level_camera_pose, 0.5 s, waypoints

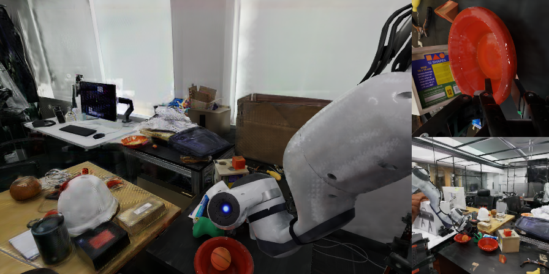R 116 516 585, 24 66 71, -20 75 -63, 29. Camera 604, 0 35 94, 100 -1 0
R529629396524566571480575437029

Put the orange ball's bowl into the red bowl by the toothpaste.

R523620378526564572478577440030
